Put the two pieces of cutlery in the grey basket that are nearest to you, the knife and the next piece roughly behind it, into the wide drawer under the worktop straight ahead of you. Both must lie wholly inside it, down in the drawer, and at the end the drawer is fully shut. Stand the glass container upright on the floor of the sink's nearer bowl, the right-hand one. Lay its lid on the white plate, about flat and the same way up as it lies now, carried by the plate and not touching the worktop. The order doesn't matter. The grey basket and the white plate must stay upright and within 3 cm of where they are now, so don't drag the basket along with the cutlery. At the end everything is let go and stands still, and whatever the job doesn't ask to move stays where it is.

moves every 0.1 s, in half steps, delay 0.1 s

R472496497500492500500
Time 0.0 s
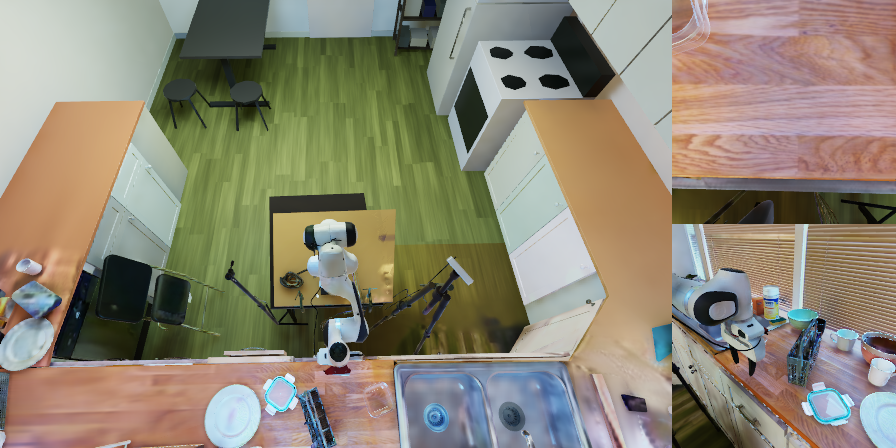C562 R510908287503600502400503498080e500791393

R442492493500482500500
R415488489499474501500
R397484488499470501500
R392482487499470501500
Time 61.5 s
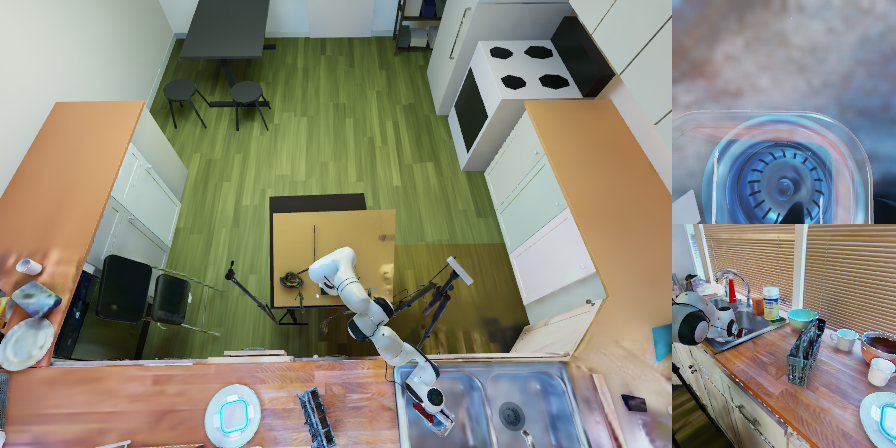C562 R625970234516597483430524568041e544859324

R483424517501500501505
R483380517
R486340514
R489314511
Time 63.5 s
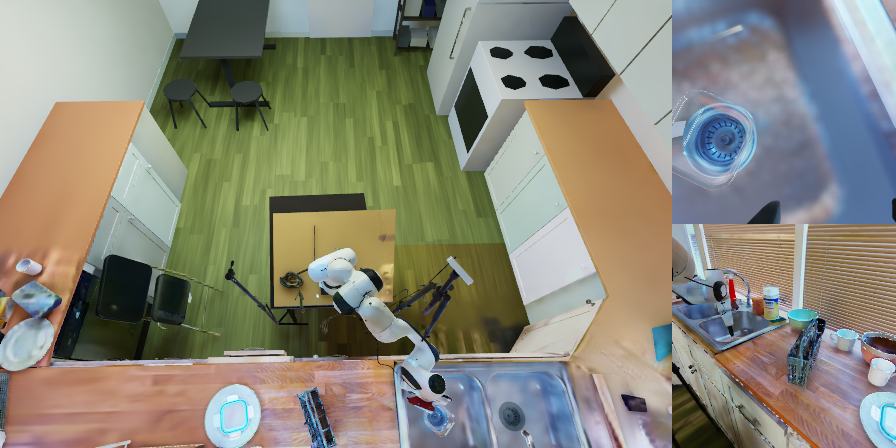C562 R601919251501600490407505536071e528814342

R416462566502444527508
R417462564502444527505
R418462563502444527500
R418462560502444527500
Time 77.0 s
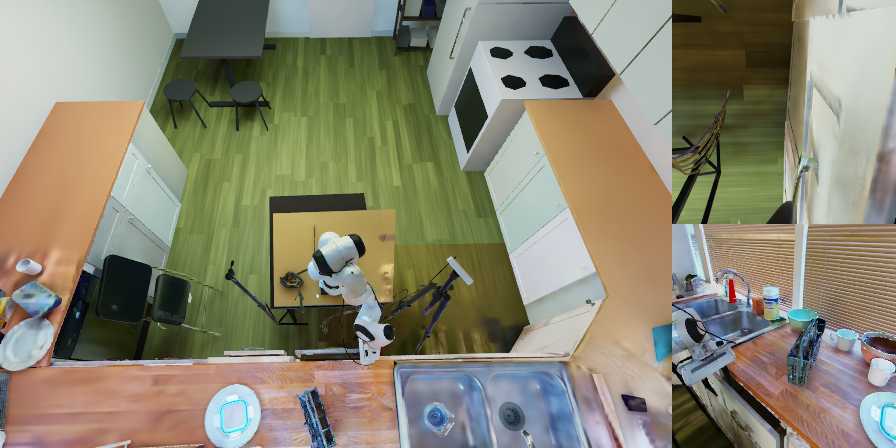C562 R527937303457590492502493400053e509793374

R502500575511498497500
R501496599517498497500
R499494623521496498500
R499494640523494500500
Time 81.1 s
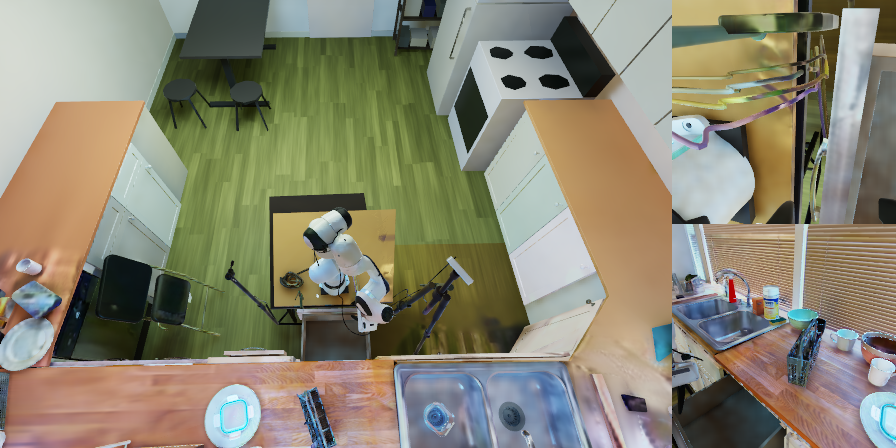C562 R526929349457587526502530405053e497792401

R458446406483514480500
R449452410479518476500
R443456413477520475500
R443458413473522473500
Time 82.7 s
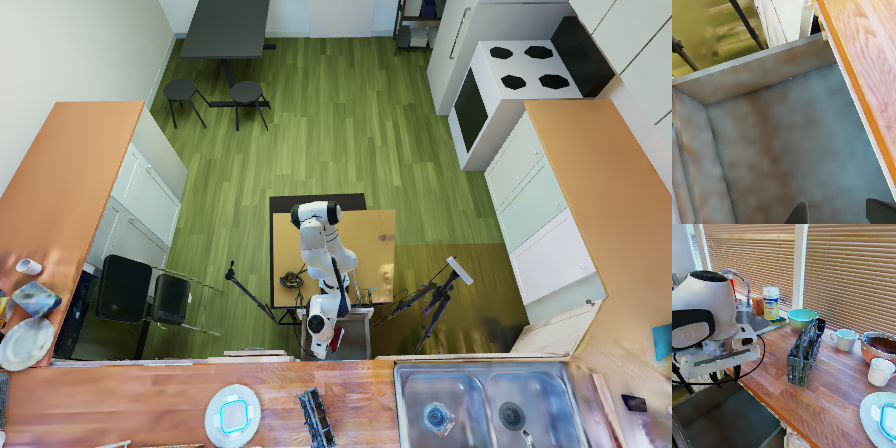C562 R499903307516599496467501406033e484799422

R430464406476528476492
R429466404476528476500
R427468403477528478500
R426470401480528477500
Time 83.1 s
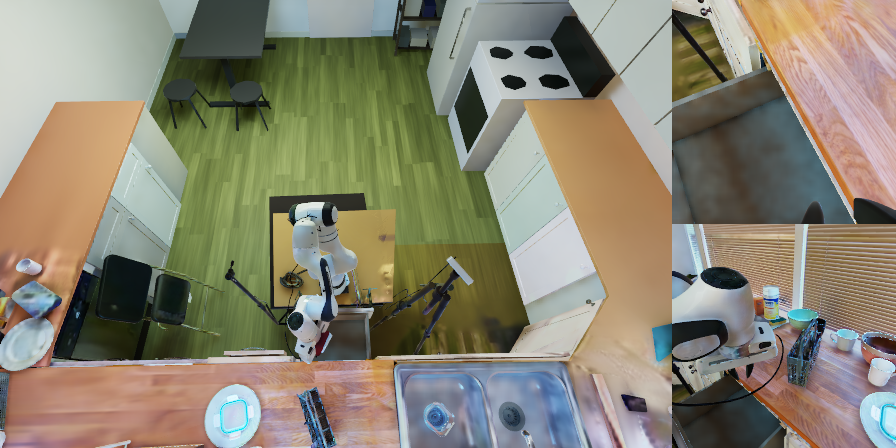C562 R492897298529594483457497410020e481799422

R424472400480528477500
R423474399481528479500
R422474400481528479500
R419474400482528482500
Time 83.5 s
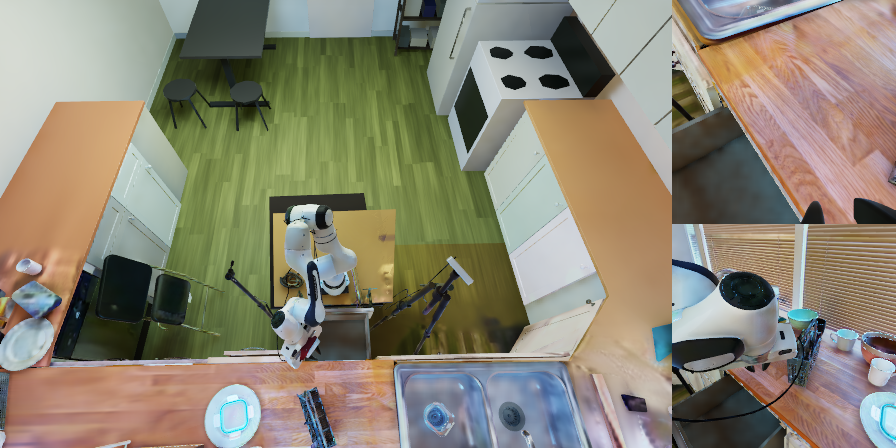C562 R483890287542585468444497417020e476800419

R417474402482528482500
R416474400482528482500
R415474402482530482500
R413474403482530482500
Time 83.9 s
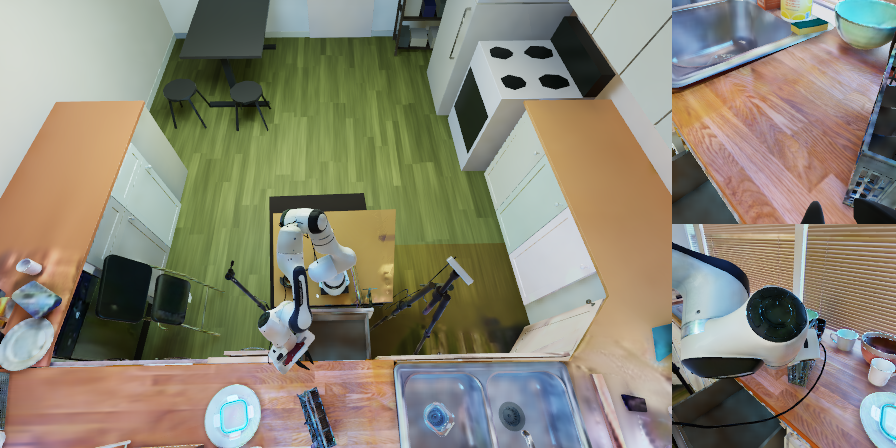C562 R476885276550574455434499425020e470801415

R415476407483528486500
R419478417486526489500
R426482427487524493500
R440488444493518499500
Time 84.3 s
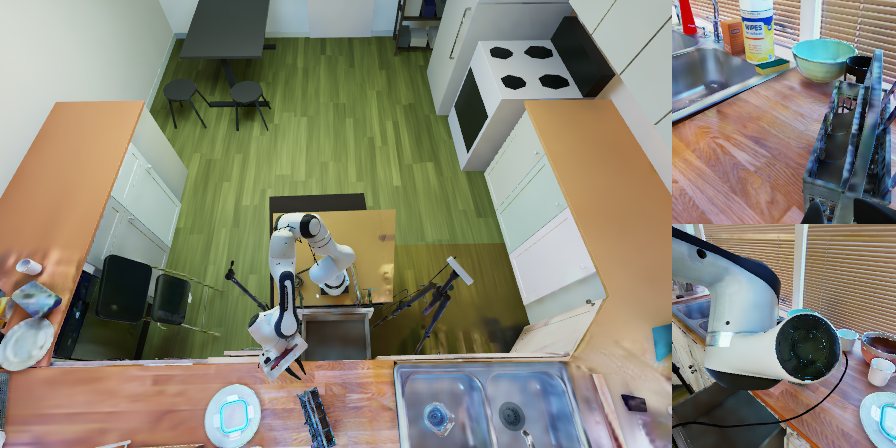C562 R469881267554563444427502432020e464802410

R446490452493516501500
R449490455494516503500
R450492456493516501500
R450492459494514503500
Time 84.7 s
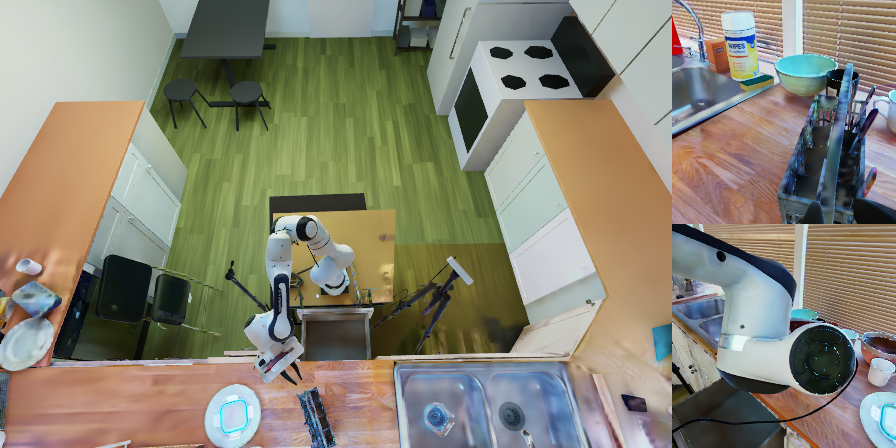C562 R465878262554558439423505436020e461804408

R453492462493514504500
R453492465493514504500
R453490465493514504500
R455492466493512504500
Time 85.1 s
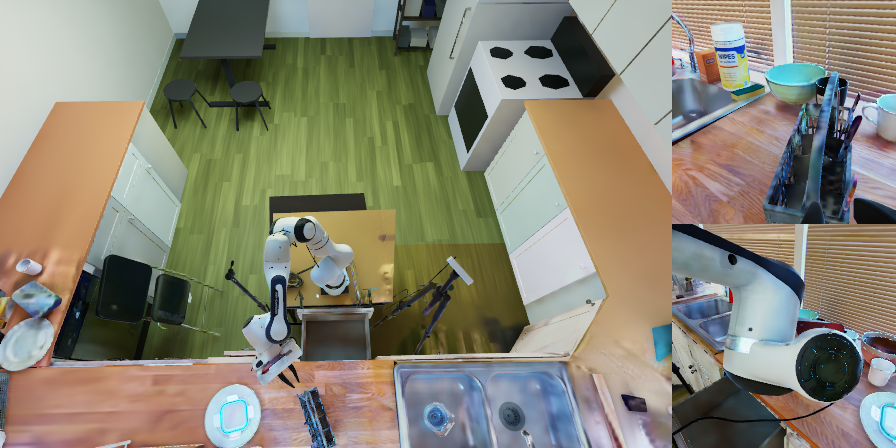C562 R463877259554555436421506439020e459804406

R457494469494510506500
R462496473496510507500
R463496478497510509500
R465498479497510509500
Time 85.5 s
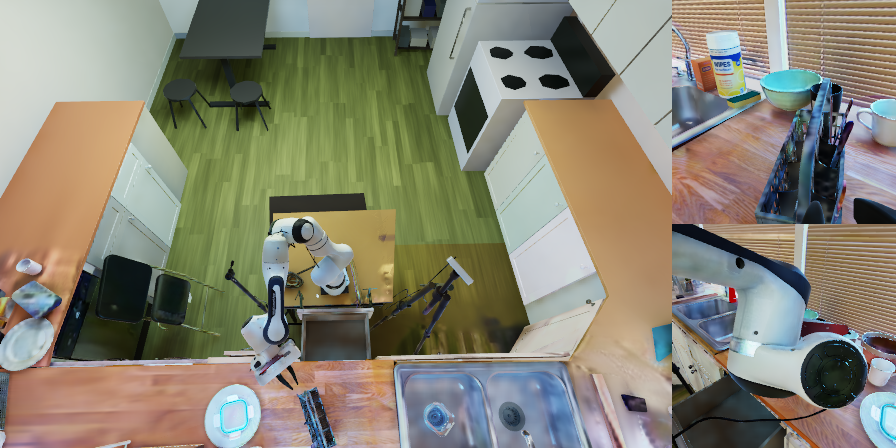C562 R462877258554553435421507440020e457805406

R465498479499508510500
R465498479499508510500
R472500483499506510500
R480502489500504508500
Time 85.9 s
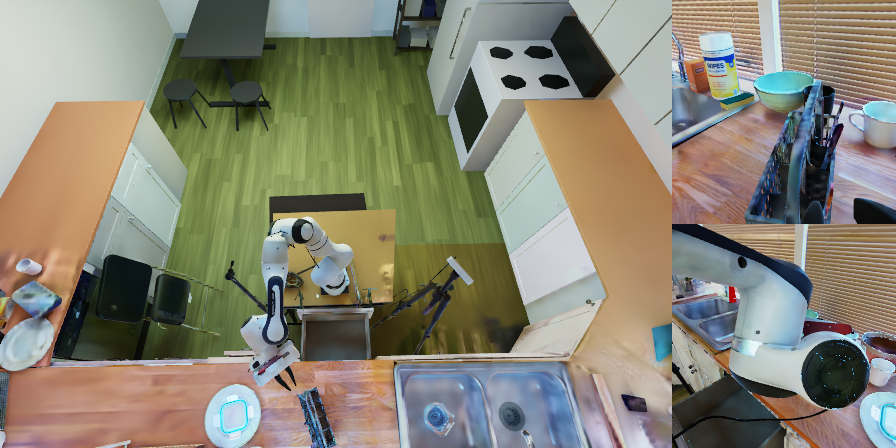C562 R460876256553553433419506441020e457805406

R489506494501502507500
R493508499
R497508500
R499506501
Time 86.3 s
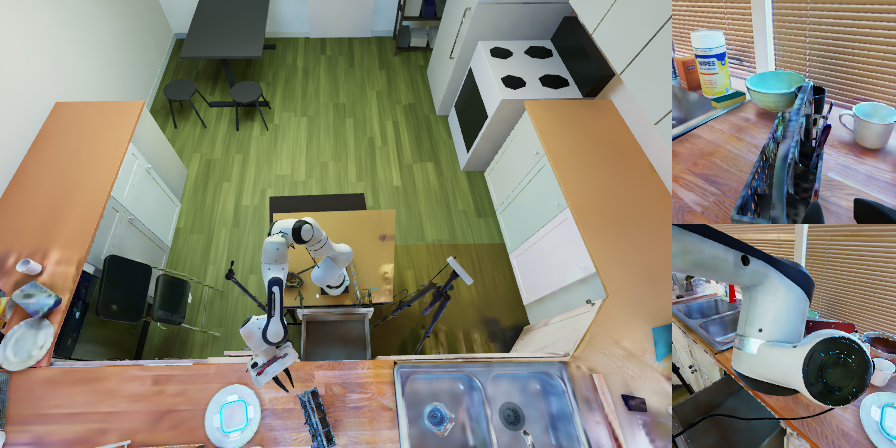C562 R458876255550553432418503443020e457805405

hold
hold
hold
hold
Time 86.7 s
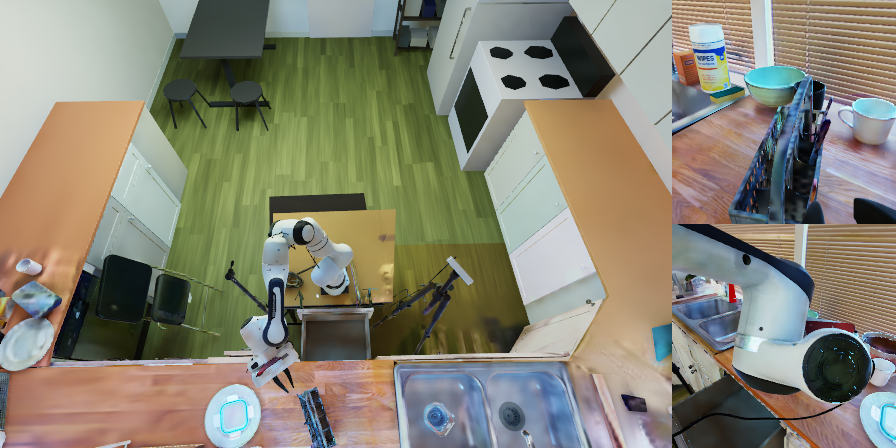C562 R457877255549555432418502443020e458805403

hold
R514508497500498497500
R527518490500498494500
R535526481500498494500
R538530476
R528520480
R524518481
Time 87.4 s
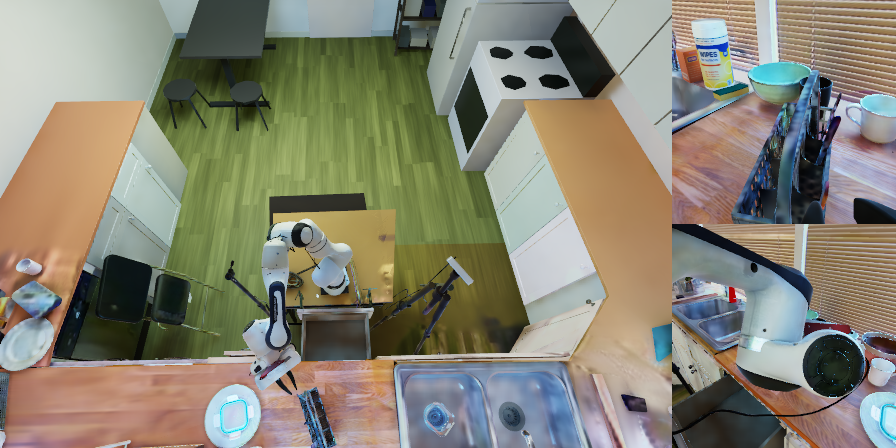C562 R461880252550555434419503441020e457805401

R518514482
R515514482
R513508484
R511506486
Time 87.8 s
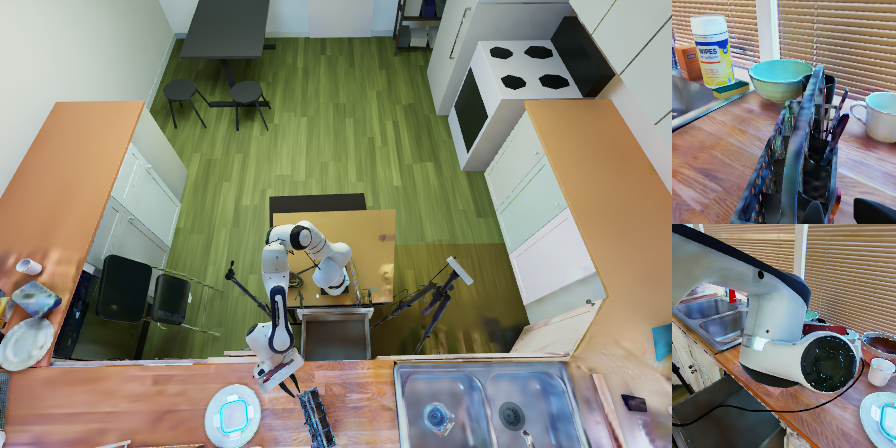C562 R464883250550556434419504441020e455806398

R510504484
R510504484
R511504483
R511504483
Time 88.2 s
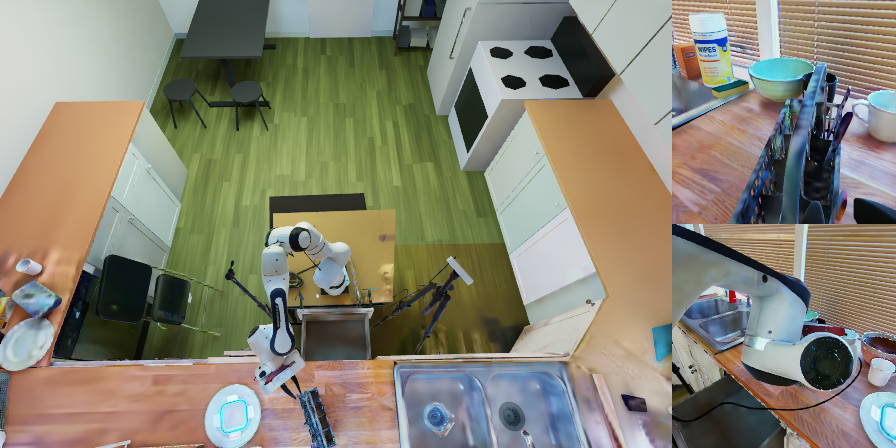C562 R465884249550556434419503441020e455806396

R510500487
R506498491
R503496494
R501496496
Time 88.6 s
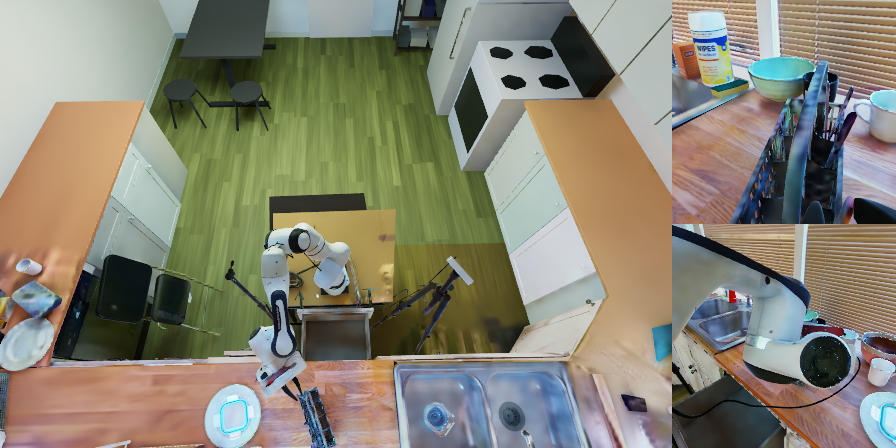C562 R466885247550556434419503441020e454806394

R501496496497502494500
R503494494497500494500
R504494496
R503496497
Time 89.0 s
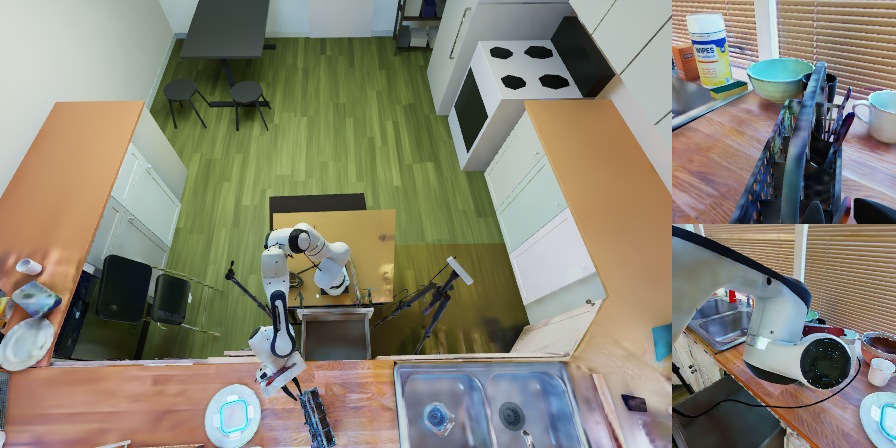C562 R466885247550555434419504442020e454806394

R504496499
hold
hold
hold
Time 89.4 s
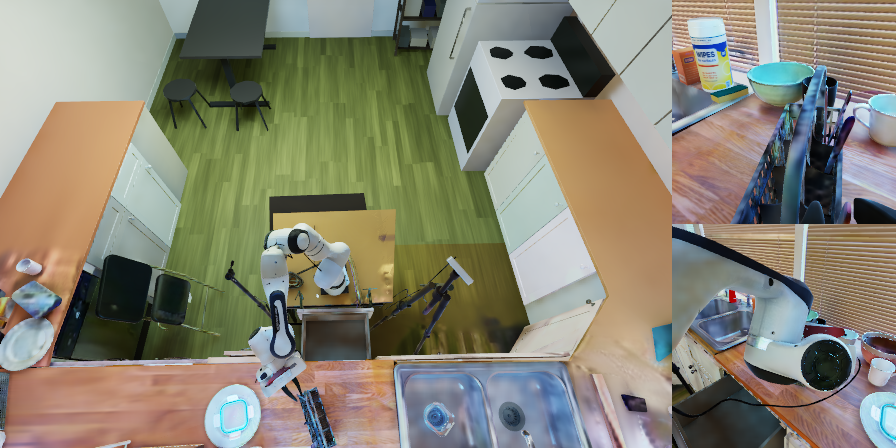C562 R466885247551554433419504442020e453807394

hold
hold
hold
R500502500501500501480
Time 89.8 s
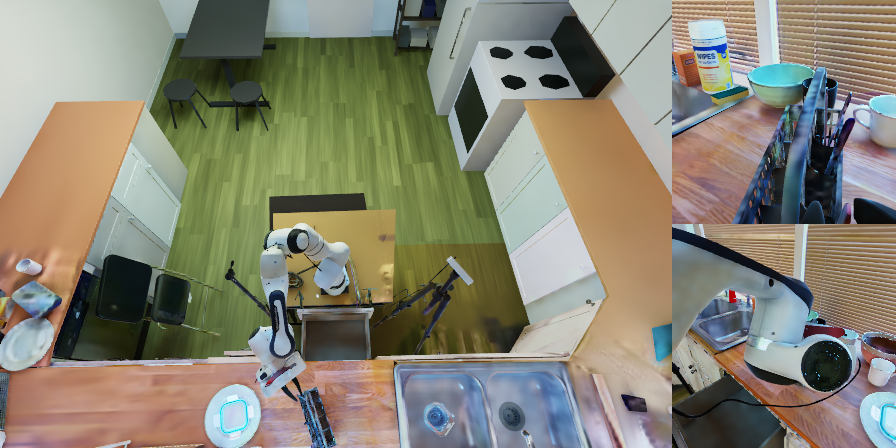C562 R466885247551553433419505442020e453807394

R499502501501500501480
R499502501501500501492
hold
hold
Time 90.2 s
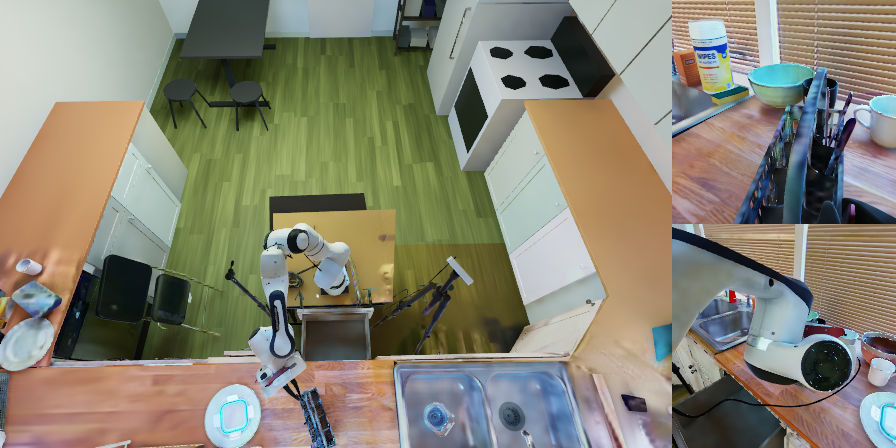C562 R467885247552553433419505441005e453807394

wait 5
R499492501
R497482503
R496460504
R494440506
R493416510
R493402510
R493394513
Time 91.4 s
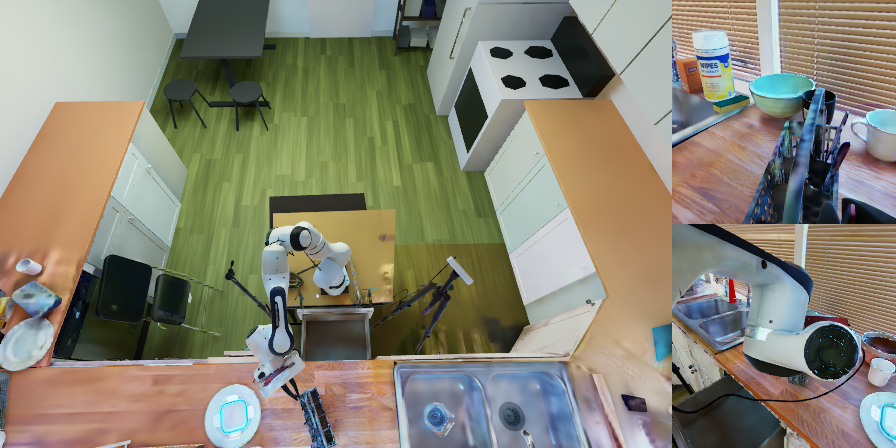C562 R466876247552553432420503441005e456805397

R493392513
R493392513506502500496
R493392513506502500496
R494406511504504499496
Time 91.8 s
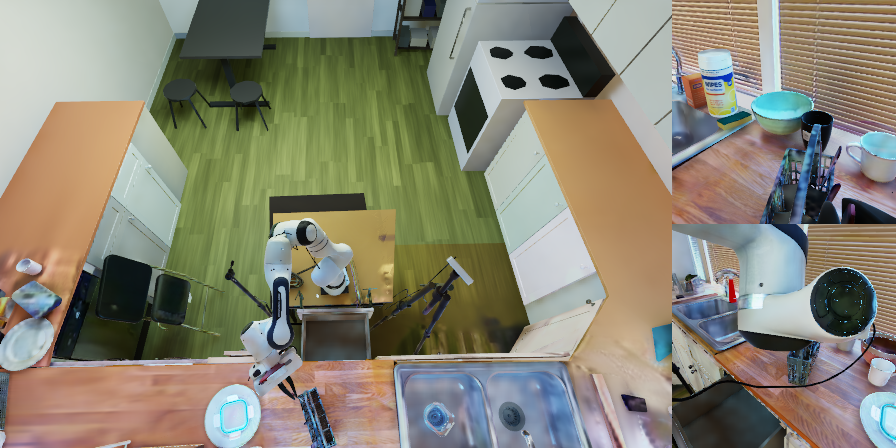C562 R465861247552553433420503440005e460803401

R494418511506504497496
R497450509507504499496
R499474507507502499496
R500490506506502500496
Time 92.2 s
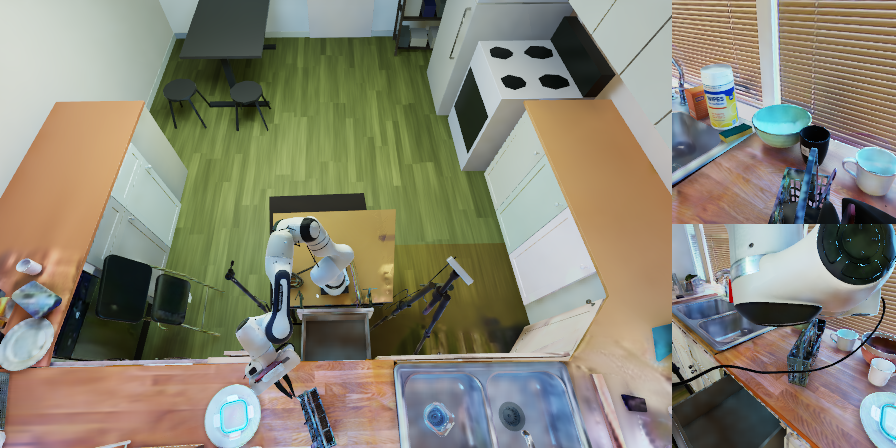C562 R464848248552552432420503441005e463802404

R501498504
R501498504
R500496506
R500496506
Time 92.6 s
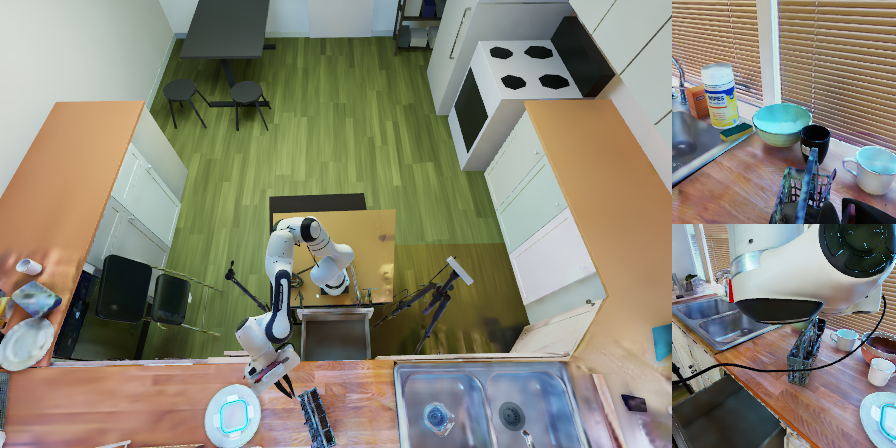C562 R464847248552553433420503441005e464801404

R500496503
hold
hold
hold
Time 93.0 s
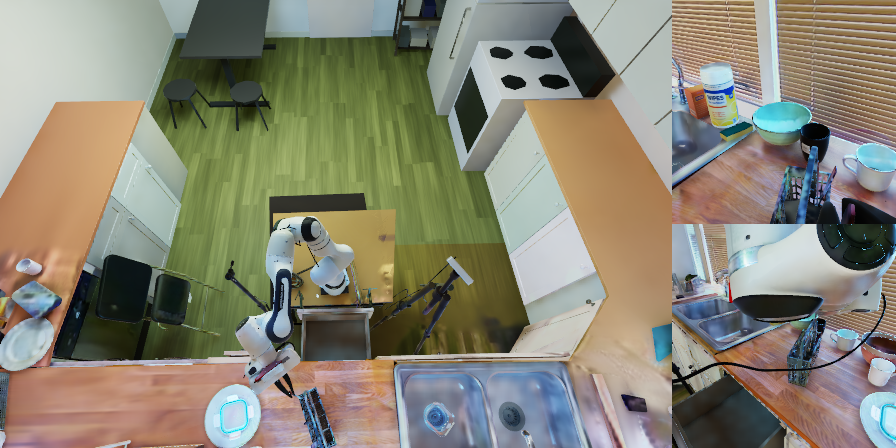C562 R464847249551554433419504441005e464801405

hold
R494498517503496506496
R489498534506492511496
R488498561510488521496
R486500579513482530496
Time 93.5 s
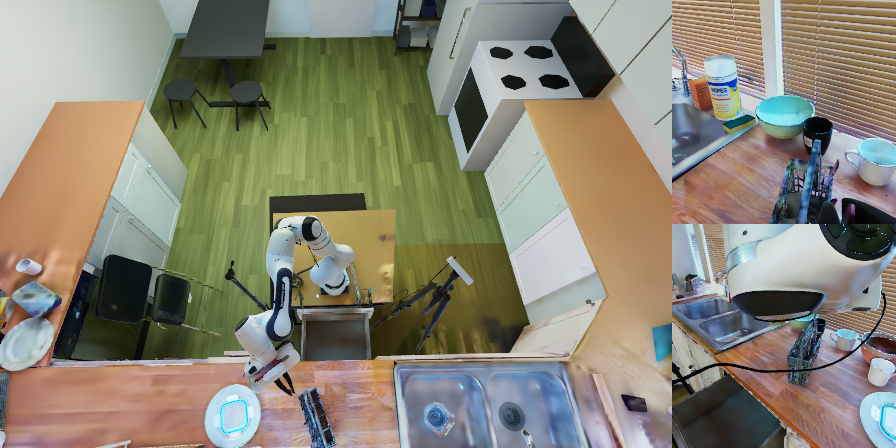C562 R463847251551556435420503440005e465801406

R506512588516478535496
R526522585516476538496
R547534577514476537496
R563544573514474537496
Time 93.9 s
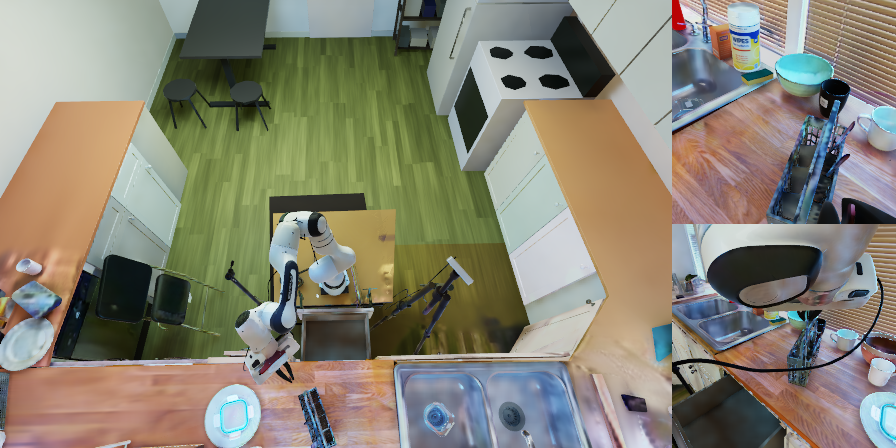C562 R462849263544573448428494431005e471799411

R570550572513474535496
R570550572513474535496
R568548573513474535496
R567546575512474534496
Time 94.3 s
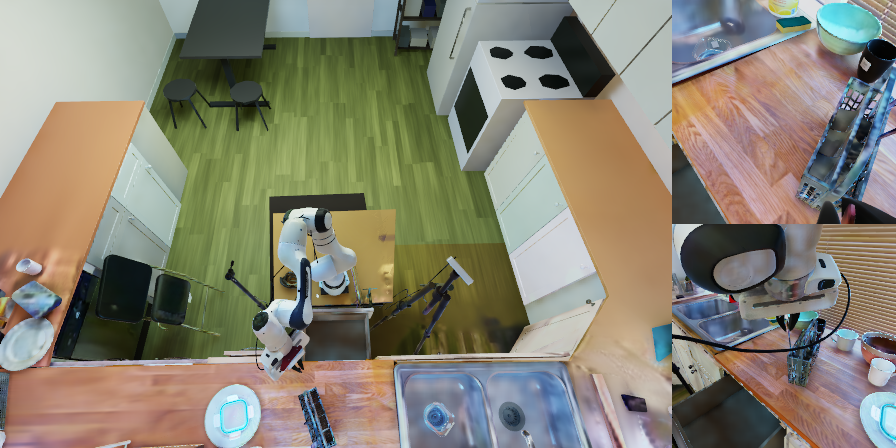C562 R471857273533586462439488422005e476798415

R567544575512474534496
R567542575512474534496
R567542575510474535496
R567542575510474535496
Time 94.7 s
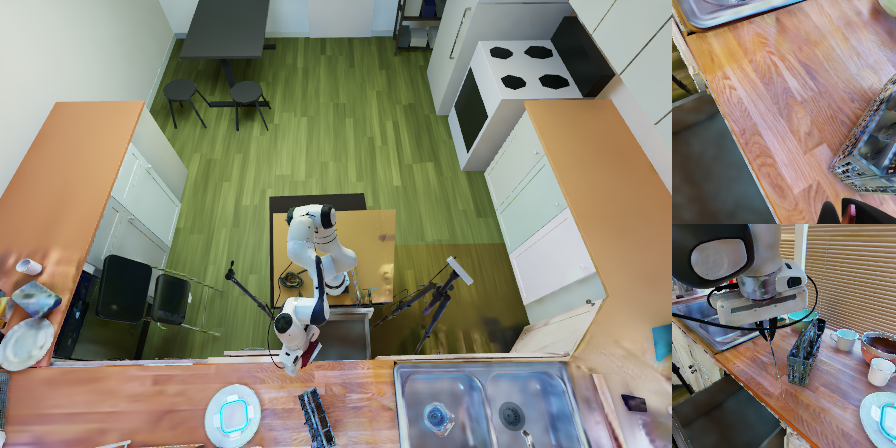C562 R480865282519595475452486413005e480798418

R567544575510474535496
R567544575512474534496
R566546573512474534496
R564544572512474534496
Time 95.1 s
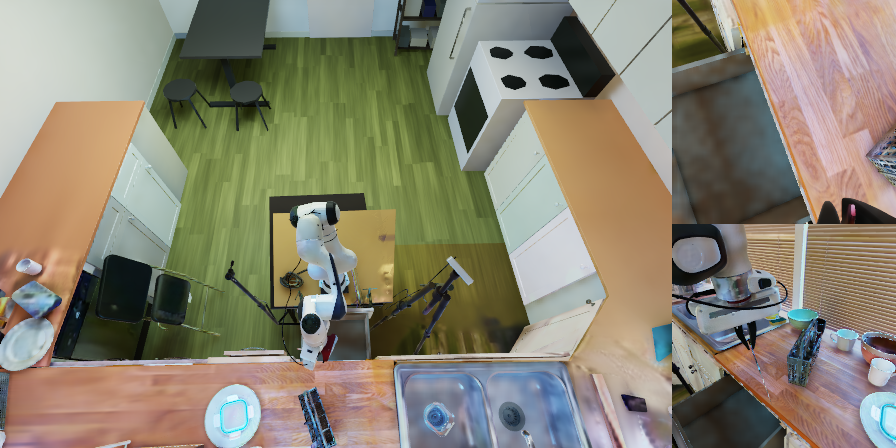C562 R489872292502599485467487407005e483798421

R561546572510474535496
R560548570510474535496
R560554568510474532496
R558558563512474531496
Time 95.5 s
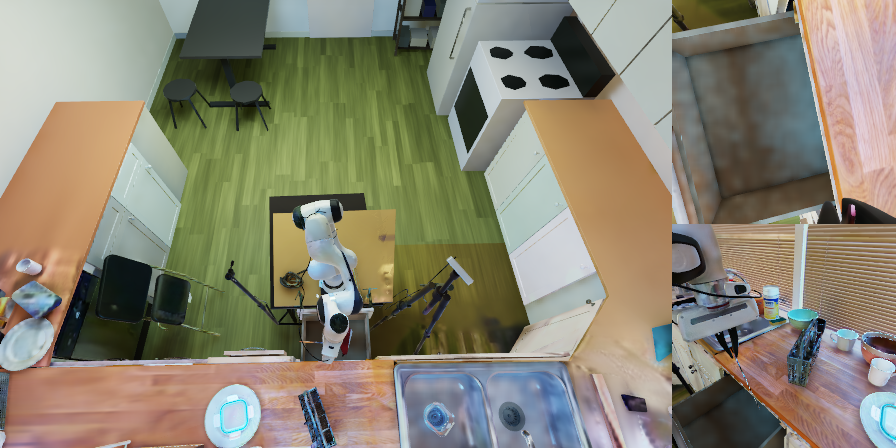C562 R498879301483598494481491402005e486798422

R556566558510476527496
R553572552509478525496
R547582544509480523496
R543588539509482520496
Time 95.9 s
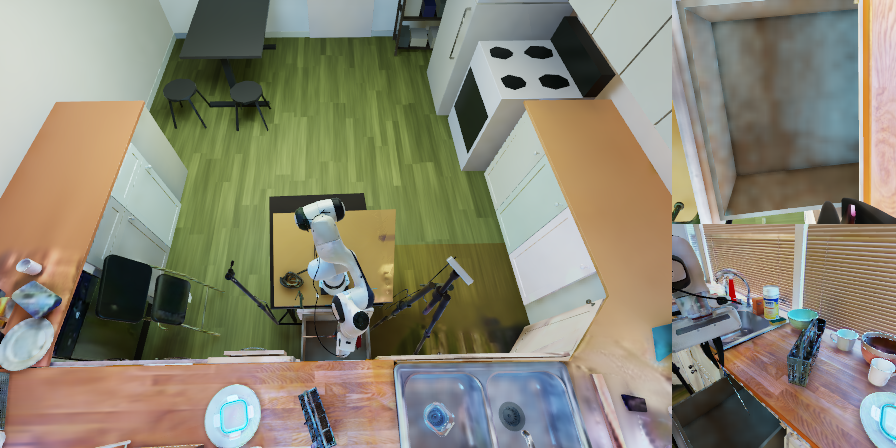C562 R505889310468595498492495400005e489797421

R537594528506484514496
R534598520503486508496
R530602510500490503496
R525606505499492501496
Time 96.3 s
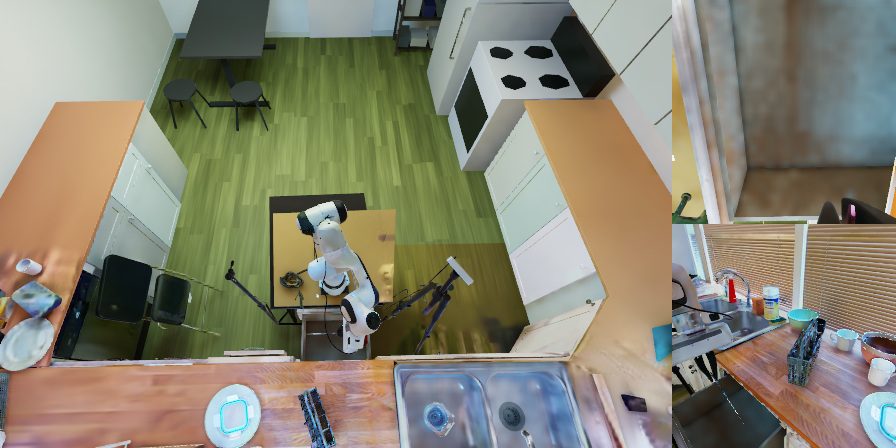C562 R508901315458591501498500400004e491795416

R521608501497494497496
R520608500497494497496
R516608498497496494496
R514608497497496494496
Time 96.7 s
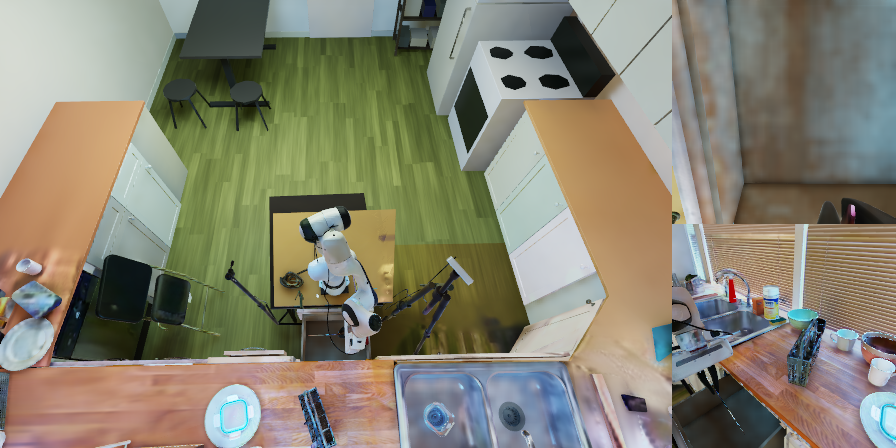C562 R509916315456590501500501400004e495792406

R511608497497498494496
R513608499497498494496
R514604500499498493496
R516600498499498493496
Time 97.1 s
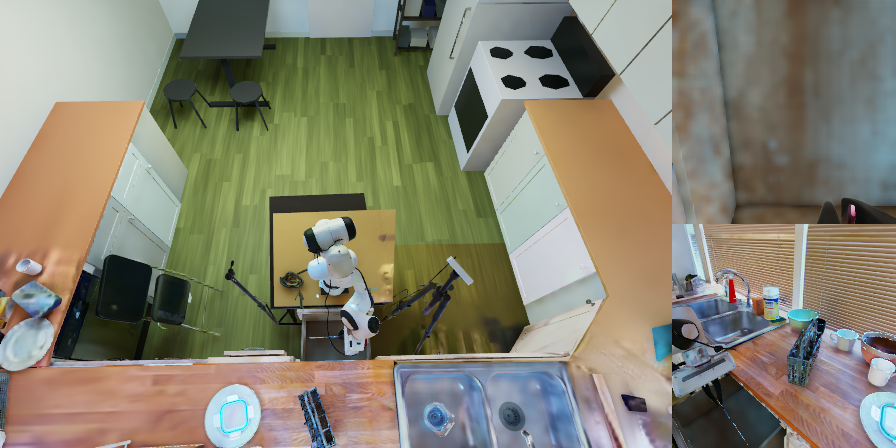C562 R509931315455590500500500400004e500791393

R516596498499498493496
R517594497499498493496
R518592496499498493496
R520592494499500493496
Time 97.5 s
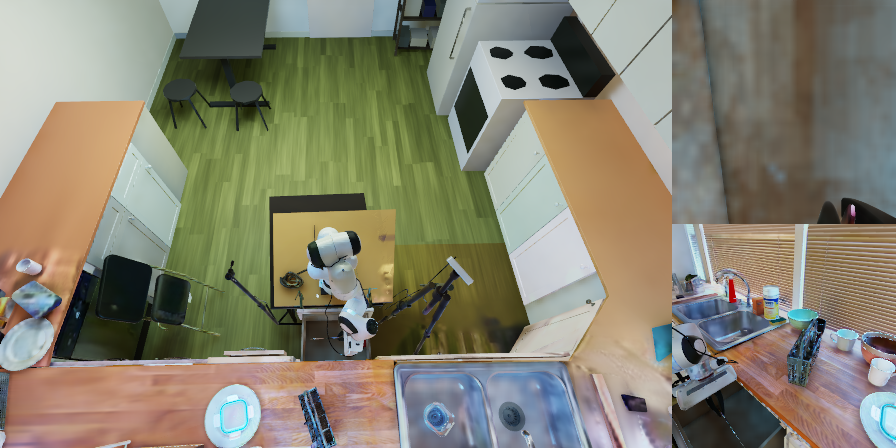C562 R508943316455590500501500400004e504792379

R520592491499500493496
R518588493500500492496
R518568493500500492496
R516558493500500492496
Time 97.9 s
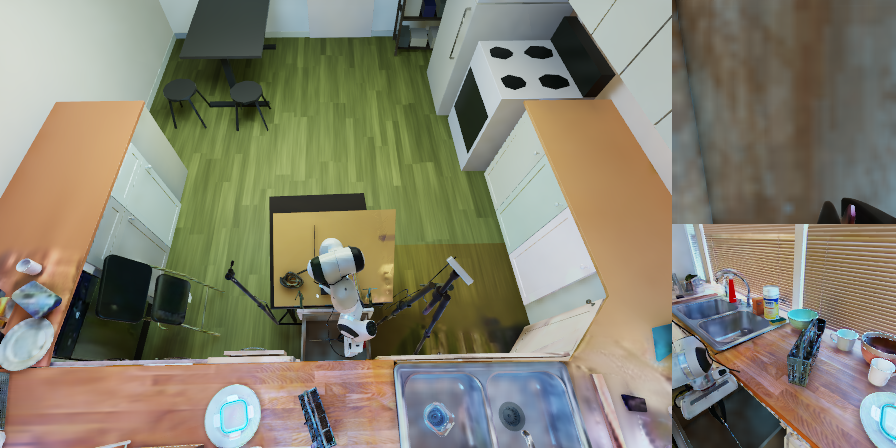C562 R509956316455589499501500400004e507797363

R516548493499500493496
R516542493499500493496
R516538496499500493496
R516532496499500493496
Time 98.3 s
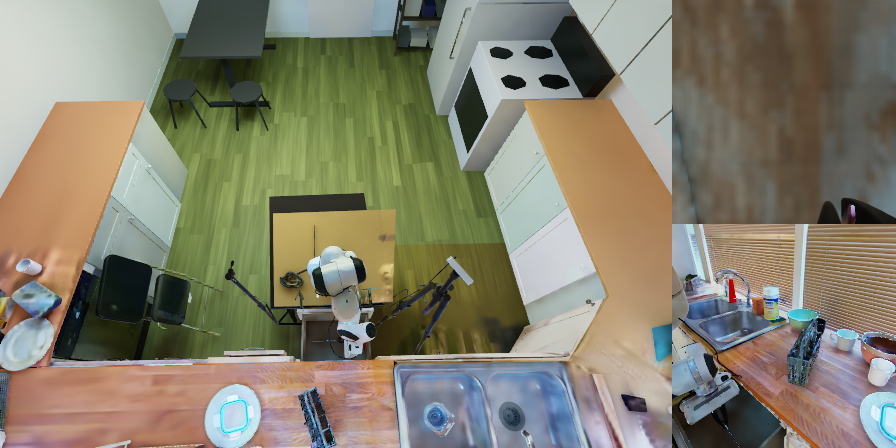C562 R509963316455589500501500400004e509801354

R514526497497500492496
R516524498499500490500
R518524501499498490500
R520526503501498490500
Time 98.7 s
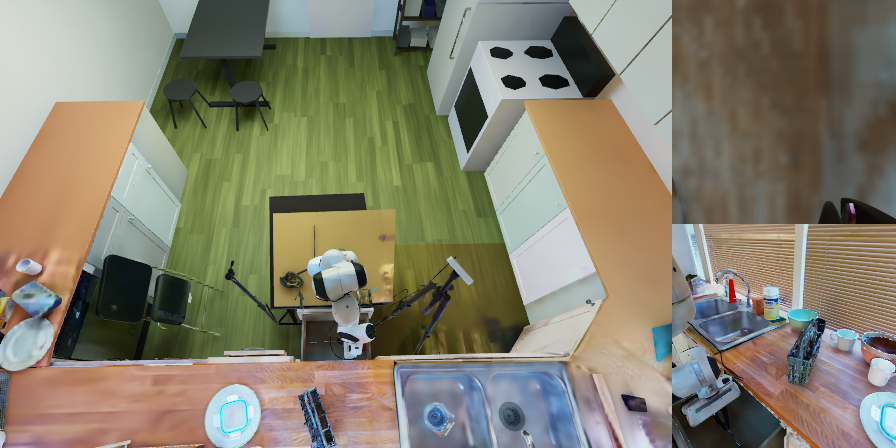C562 R508966315454589499501500400003e510804350

R521524504501498490497
R521520504501500490497
R521516504500500489497
R521512504499500490497
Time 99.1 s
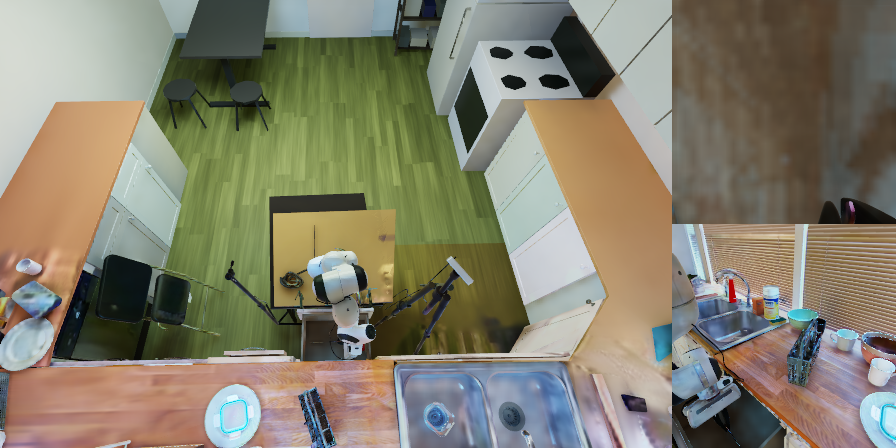C562 R508968315454589499501500400003e510805348

R521508504499500490497
R520506506500500492497
R518504504500498492497
R517504506501498493497
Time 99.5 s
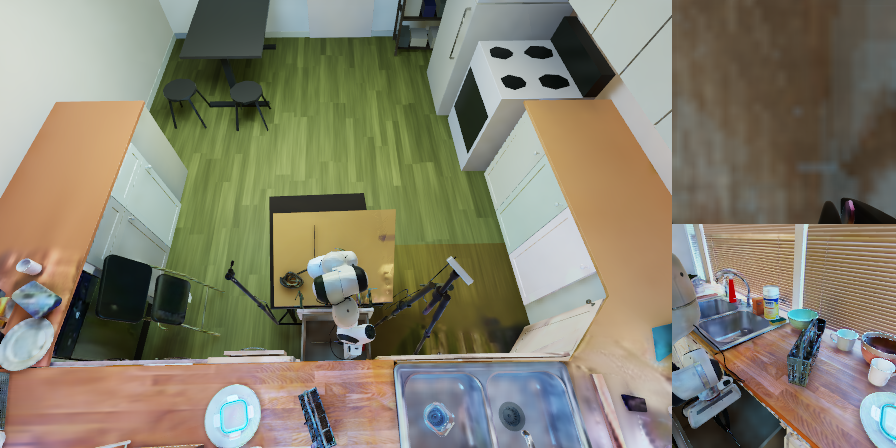C562 R509969315456590499501500400003e510806347

R511502506
R506500506
R501498504
R497496503
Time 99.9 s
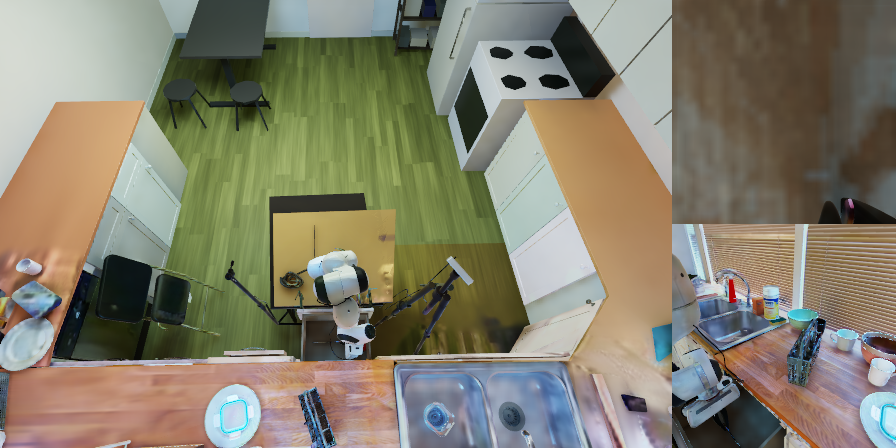C562 R511970315459591499502500400003e511806347

R497496503
R496496501
R496496501
R496496501
R496496501
R496496501
R496496501
R496496501
R496496501
R496496501
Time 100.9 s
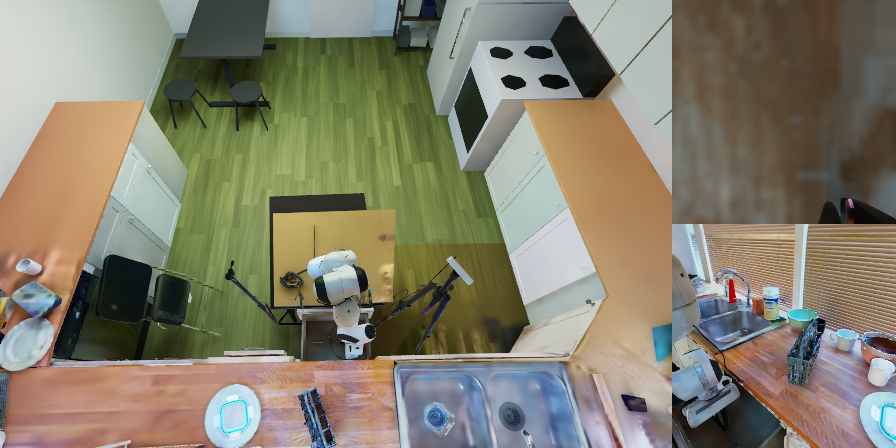C562 R511970315459591499502500400003e511806347

R497496500
R497496500
R496496499
R497496497
R499496496
